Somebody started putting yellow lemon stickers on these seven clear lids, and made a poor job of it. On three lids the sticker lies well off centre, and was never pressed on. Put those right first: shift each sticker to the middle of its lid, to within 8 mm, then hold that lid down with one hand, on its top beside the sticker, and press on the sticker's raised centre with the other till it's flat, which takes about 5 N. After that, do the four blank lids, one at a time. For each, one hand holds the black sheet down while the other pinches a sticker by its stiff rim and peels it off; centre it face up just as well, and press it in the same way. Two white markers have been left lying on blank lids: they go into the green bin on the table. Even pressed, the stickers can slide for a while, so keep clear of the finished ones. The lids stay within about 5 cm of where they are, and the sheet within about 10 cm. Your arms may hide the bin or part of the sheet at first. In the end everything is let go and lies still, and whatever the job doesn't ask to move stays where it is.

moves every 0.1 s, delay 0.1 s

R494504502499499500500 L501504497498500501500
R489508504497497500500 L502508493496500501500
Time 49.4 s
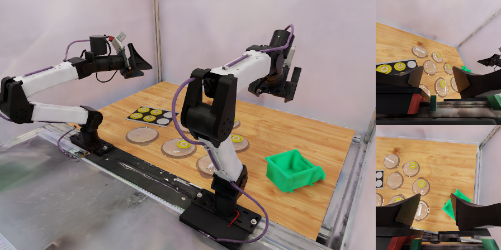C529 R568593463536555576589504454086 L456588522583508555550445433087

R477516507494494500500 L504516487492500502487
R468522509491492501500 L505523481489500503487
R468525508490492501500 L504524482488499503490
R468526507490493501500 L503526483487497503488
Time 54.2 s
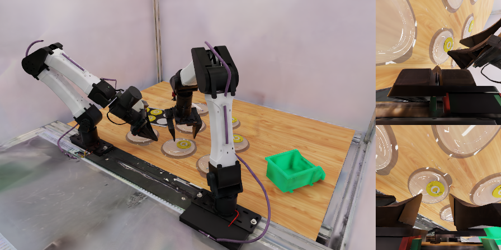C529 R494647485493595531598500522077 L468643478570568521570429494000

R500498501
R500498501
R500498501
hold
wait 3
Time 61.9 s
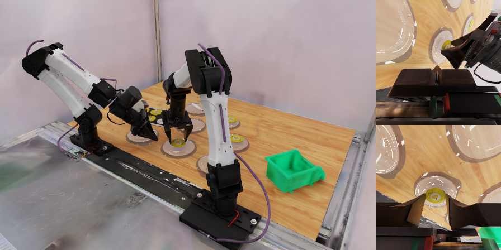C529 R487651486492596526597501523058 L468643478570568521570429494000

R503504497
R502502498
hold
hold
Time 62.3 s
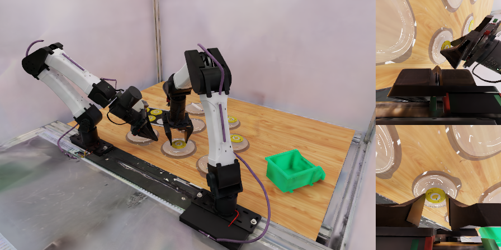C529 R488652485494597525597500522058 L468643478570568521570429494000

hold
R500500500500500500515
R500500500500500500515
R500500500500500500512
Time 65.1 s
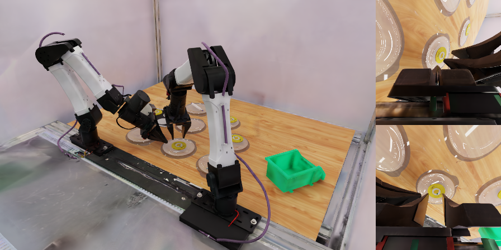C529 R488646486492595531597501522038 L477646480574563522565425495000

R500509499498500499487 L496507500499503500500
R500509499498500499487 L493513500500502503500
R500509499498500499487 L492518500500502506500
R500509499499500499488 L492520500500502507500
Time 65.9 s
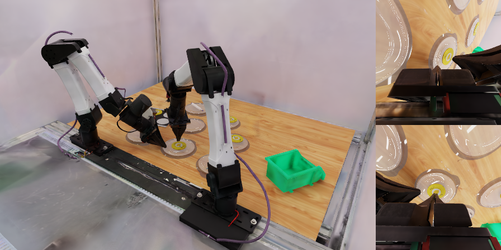C529 R488648485493595529597501522002 L476652481570568521570429494000

R500498503 L482519501501502509500
R500498502 L480521501501502510500
R500498501 L478523502501502511500
R500498501 L476525502501502512500
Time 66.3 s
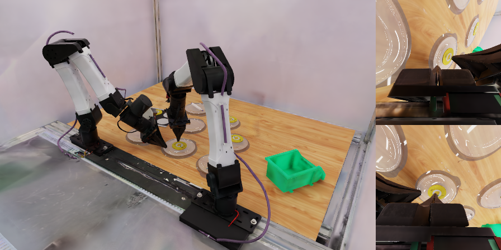C529 R487649485492595529597501522000 L476652481570568521570429494000

R501498500 L474527502502502513500
R501498500 L472529502502502514500
L472529502502502514500
L472529502502502514500
L472529502502502514500
L472529502502502514500
L472529502502502514500
L471529502502502515500
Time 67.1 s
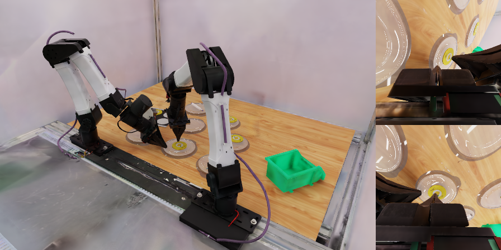C529 R487649485492595529597501522000 L476652481570568521570429494000

L471529502502502515500
L471529502502502515500
L471529502502502515500
L473527502502502514500
L473527502502502514500
L473527502502502514500
R502503500499499499500 L473527502502502514500
R504507499497499499500 L473527502502502514500
R504513498496500498500 L473527502502502514500
R503518496494499498500 L473527502502502514500
R504522494493499497500 L473527502502502514500
R505525492492499497500 L473527502502502514500
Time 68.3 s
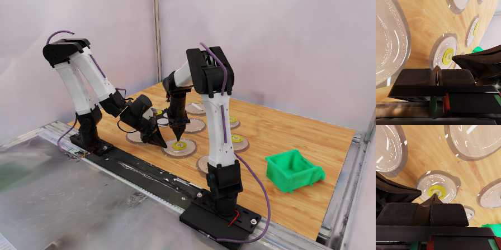C529 R487649485493595529597501523000 L476652481571568521570429494000

R505522493493499497500 L473527502502502514500
R504518494494500498500 L473527502502502514500
R504514495495500498500 L473527502502502514500
R503514495495500498500 L473527502502502514500
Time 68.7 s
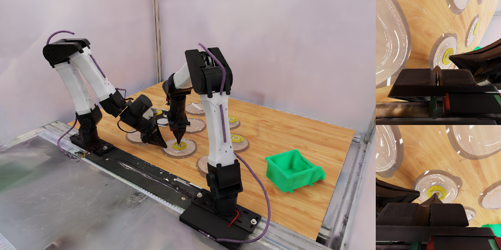C529 R488651485493596527597500523000 L476652481571568521570429494000

R503514495495500498500 L473527502502502514500
R503514496495500498500 L473527502502502514500
R503512496495500498500 L473527502502502514500
R503507497497500499500 L473527502502502514500
R504510495496500499500 L473527502502502514500
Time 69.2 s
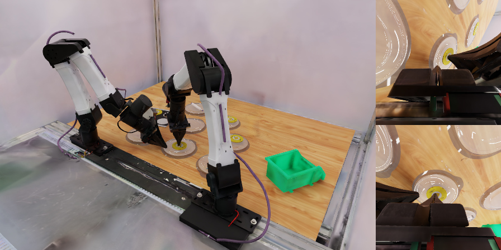C529 R488653484494597525597500523000 L476652481571568521570429494000

R504512493495500498500 L473527502502502514500
R505514491494500498500 L473527502502502514500
R506516489493500497500 L473526502502502514500
R507518487493500497500 L473526502502502514500
R507521485492500497500 L473527502502502514500
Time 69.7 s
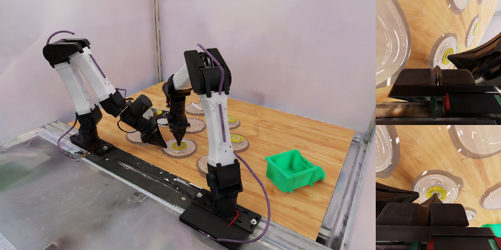C529 R488653484494597524597500523000 L476652481571568521570429494000

R508521485492500497500 L473527502502502514500
R508521485492500497500 L473527502502502514500
R508521485492500497500 L473527502502502514500
R508521485492500497500 L473527502502502514500
R508521485492500497500 L473527502502502514500
R508521485492500497500 L473527502502502514500
R508521485492500497500 L473527502502502514500
R508521485492500497500 L473527502502502514500
R508521485492500497500 L473527502502502514500
R505512491495500498500 L473527502502502514500
R503503497499500500500 L473527502502502514500
R500494504502500501500 L481518501501502509500
R497484511506500503500 L489509500501501504500
R495477516509500504500 L499497500500501499500
R493471521511500505500 L507487499499500494500
R493470521512500505500 L508486500499500493500
R493471520511500505500 L515477498498500489500
R493473518511499505500 L522468498497499485500
R494475517510499504500 L521470498497499485500
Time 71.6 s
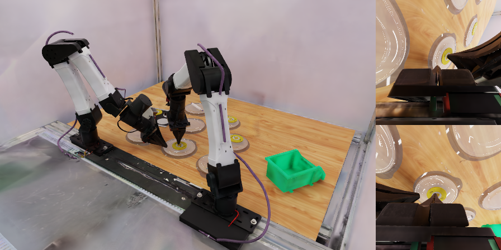C529 R488652485494596526597500523000 L477651481572566521569427494000

R494475516509500504500 L519473498497499487500
R494475516509500504500 L515478499497499490500
R494477515509500504500 L513481499497499491500
R498478511506500503506 L513478500498500492500
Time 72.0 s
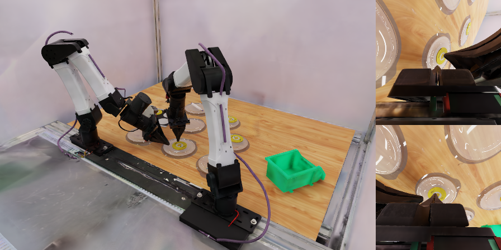C529 R487648488492595530597501523000 L479649480575563520565424494000

R503482505502501501506 L515473500498500492500
R518485503499504500512 L522471504499502494500
R532487500497506499511 L528472507500504497500
R535491496495506499508 L526479508502505500500
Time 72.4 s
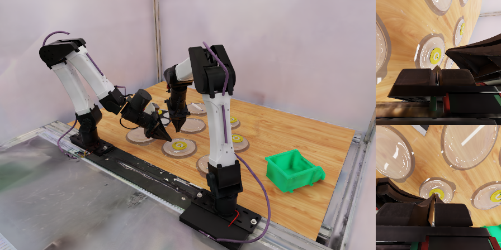C529 R488641492490592537598502521008 L482643481578559520561421495000

R539495496495507499514 L525489507503507503500
R539500496494507499513 L524496506504509505500
R539504496494507499510 L526497508504510506500
R542506497494508499514 L530495509504510505500
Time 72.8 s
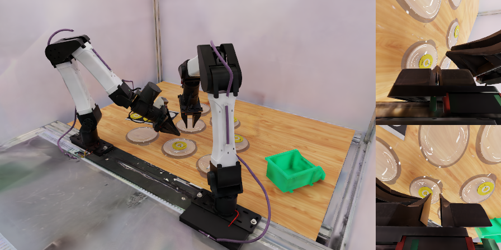C529 R499638494494592538599501513024 L489640484578560519562422492000

R543505497494508499514 L531494509504511504500
R540505498494507500510 L530495508504511504500
R541505498495507500514 L529497508504511504500
R541506499494508500514 L529496508504511504500
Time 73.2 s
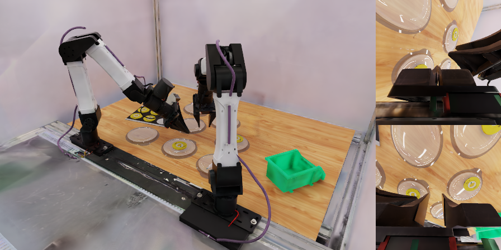C529 R516638495500593536600500500040 L499640488575564515566426484000

R539509498494507501510 L528496508504510504500
R539510499493508501514 L529496510504510504500
R540515498492507501513 L528497510504510504500
R538520497491507501510 L528498510504510504500
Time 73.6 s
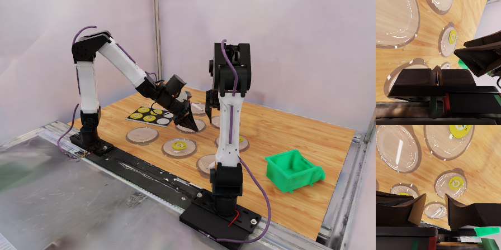C529 R530635498504592538599500490059 L508640491574566512567430477000

R532527495490506501511 L525501509504509504500
R524530494491505502511 L521502507503509504500
R517531495491503502508 L517503506503508503500
R513529496492502502500 L514502505502506502500
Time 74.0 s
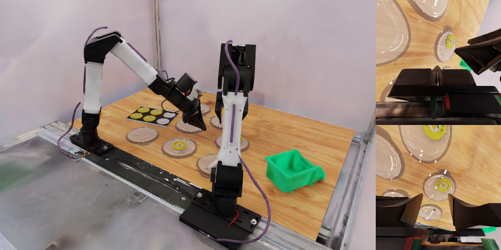C529 R542637498507593535598499481074 L516641494572569510568433470000

R510527498494502502500 L512500504502505501500
R507524498495501502500 L510498503501504501500
R503523499496500502500 L508498503501504500500
R500525498495500502500 L507499503500503499500
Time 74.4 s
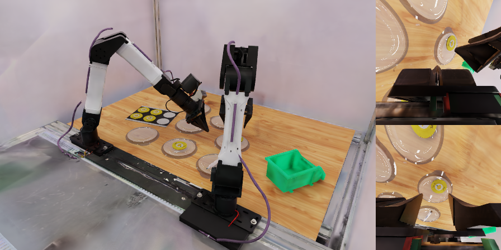C529 R546640498508594533598499479074 L519643495570571508569436466000

R499528497495500502500 L506501502
R499530496494500502500 L507501502
R499531495494500502500 L508500502
R498530492493500503500 L508496502500502498500
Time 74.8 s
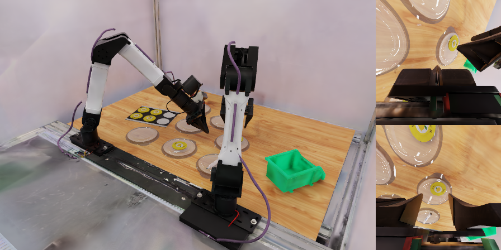C529 R547641499509593535598499478074 L519645496569572507570437465000

R497528491493500503500 L509493502500502497500
R496526490493500503500 L509491503501502496500
R496525490493499503500 L509491502500501496500
R496526489493499502500 L508492502500501497500
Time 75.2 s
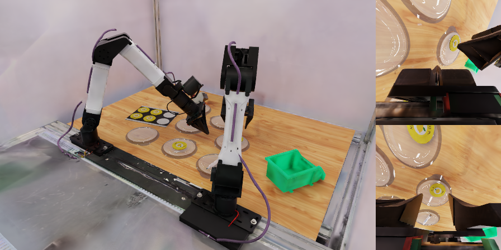C529 R547642500509593535598499478074 L519646496569572507570438465000

R495525489493499503500 L508492502500501497500
R496523490493500502500 L507492502500501497500
R497514494495500502500 L505495502
R499504498 L502498500
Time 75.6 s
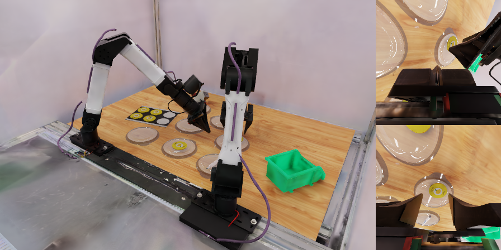C529 R547647498507595530598500479074 L520645496570571507568436464000

hold
R500497499
R500497499
R500497499
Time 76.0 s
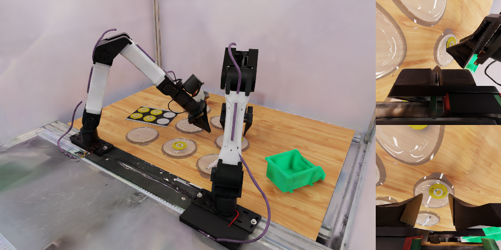C529 R546649497506596529598500479074 L521644496571571506568436464000

R500497499
R500497500
R500497501
R500497501
R501497502
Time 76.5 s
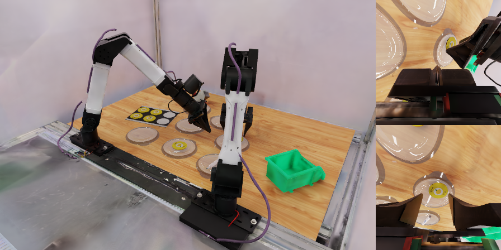C529 R546649497506596528598500479074 L521644496571571506568436464000

R501497502
R501497502
R501497502
R501497502
R501497502
R501497502
R500498502
R500498501
hold
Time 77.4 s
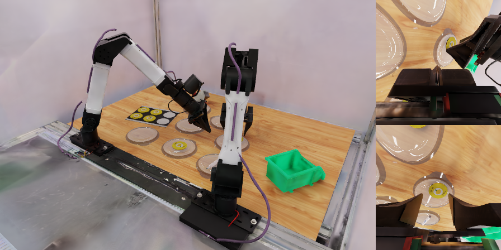C529 R546649497506596528598500479074 L521644496571571506568436464000

hold
R504499502
R508500503
R507501503
R505504501
R500509498497499500500
R498512497496498500500
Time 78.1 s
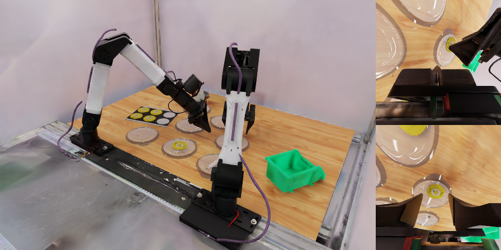C529 R549647498507595530597500477074 L521644496571571506568436464000

R498516496495498501500
R498520495494498501500
R498524494493499501500
R497527493492499502500
R497526492492499502500
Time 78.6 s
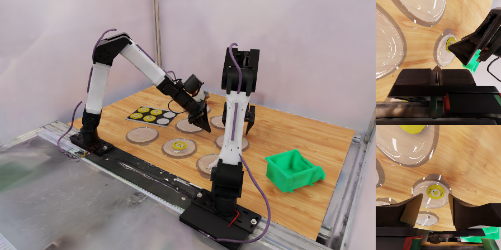C529 R549649498507596528597500477074 L521644496571571506568436464000

R497524491492499501500
R497522491493499501500
R497521490493499501500
R496522489492499502500
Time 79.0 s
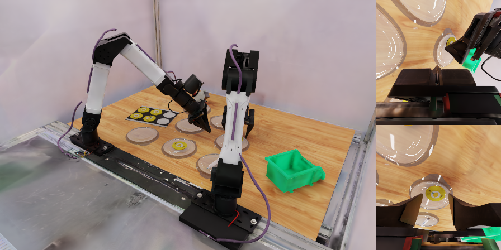C529 R548652497506597525597500477074 L521644496571571506568436464000

R496522488492499502500
R496521489493499501500
R497518490494499501500
R497516491495499501500
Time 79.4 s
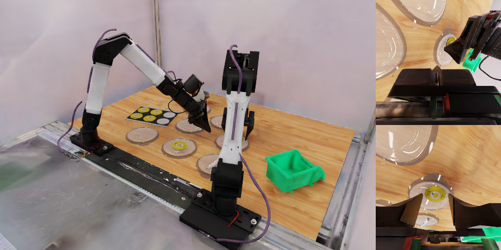C529 R548654496505597523597500477074 L521644496571571506568436464000

R497516491495499501500
R497516491495499501494
R497516491495499501494
R497516492495499501487
R497515492495499501487
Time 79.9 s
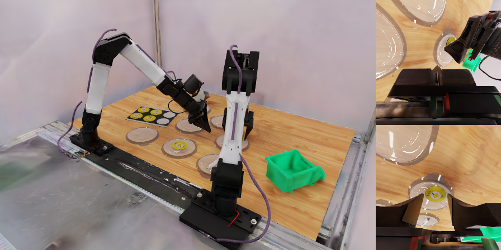C529 R548654496505597523597500477068 L521644496571571506568436464000

R498515492495499501487
R498515492495499501487
R498515492495499501487
R498515492495499501494
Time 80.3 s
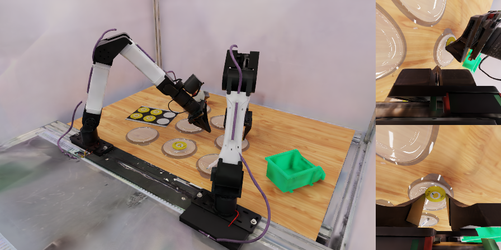C529 R548654496505597523597500478058 L521644496571571506568436464000

R498515492495499501494
R498515492495499501494
R498515492495499501504
R498515492495499501500
R498515492495499501500
R498515492495499501500
R498515492495499501500
R498515492495499501500
R498515492495499501500
R499507496498499500500
R500499500500499500500
R501491506503499499500
R502483512507499498500
R503477516509499498500
R504470519511499497500
R504471519511499497500
R504471519511500497500
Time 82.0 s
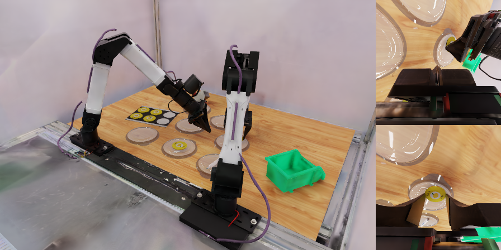C529 R548653497505597524598500478058 L521644496571571506568436464000

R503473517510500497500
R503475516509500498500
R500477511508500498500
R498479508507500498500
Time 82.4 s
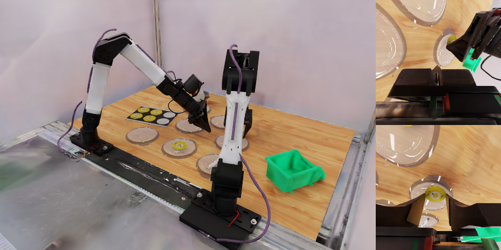C529 R548652498506597526598500478058 L521644496571571506568436464000

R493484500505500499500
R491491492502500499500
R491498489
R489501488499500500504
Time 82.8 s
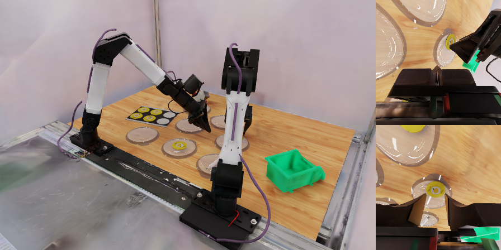C529 R548649497506596528598500478053 L521644496571571506568436464000

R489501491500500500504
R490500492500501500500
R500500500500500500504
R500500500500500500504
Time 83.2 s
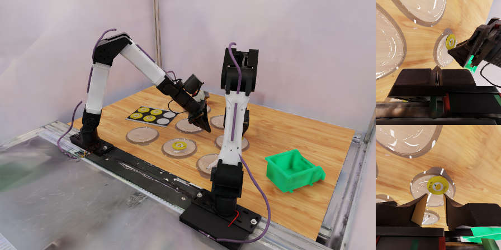C529 R546651494505597526598500479046 L521644496571571506568436464000

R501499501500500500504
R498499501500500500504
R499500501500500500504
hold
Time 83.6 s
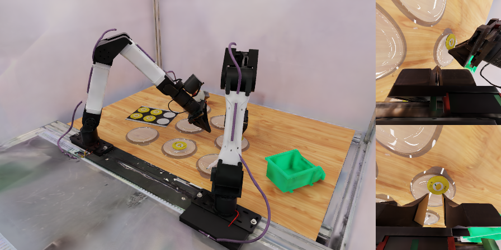C529 R546651493505597525598500479038 L521644496571571506568436464000

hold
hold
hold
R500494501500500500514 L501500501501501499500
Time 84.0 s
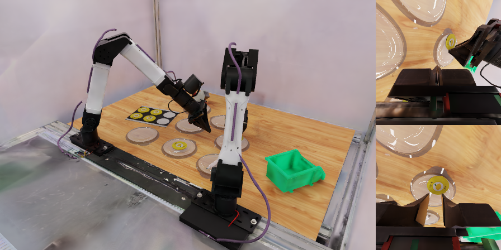C529 R546651493505597525598500479035 L521644496571571506568436464000

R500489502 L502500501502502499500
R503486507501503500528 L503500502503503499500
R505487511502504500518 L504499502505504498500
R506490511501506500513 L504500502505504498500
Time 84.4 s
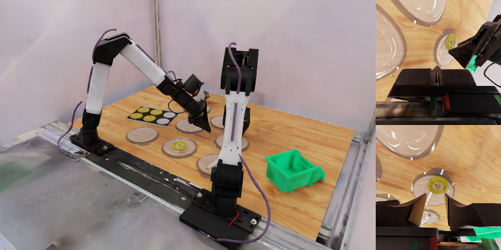C529 R546649495505596527598500479059 L521644496571570506567436463000

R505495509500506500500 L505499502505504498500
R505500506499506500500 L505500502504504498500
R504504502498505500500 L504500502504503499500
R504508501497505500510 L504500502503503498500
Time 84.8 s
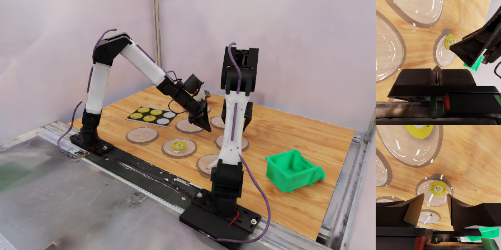C529 R547645499506595530597501477066 L521644497572569507565436459000

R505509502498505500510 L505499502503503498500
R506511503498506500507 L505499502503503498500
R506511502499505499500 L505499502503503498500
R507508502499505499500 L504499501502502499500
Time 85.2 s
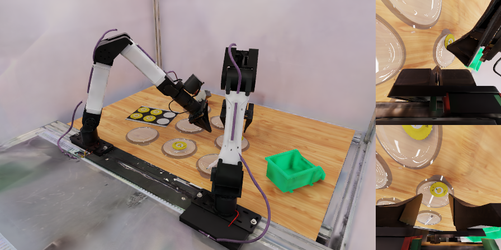C529 R547647500506596529597502475075 L521644497572569507564437456000

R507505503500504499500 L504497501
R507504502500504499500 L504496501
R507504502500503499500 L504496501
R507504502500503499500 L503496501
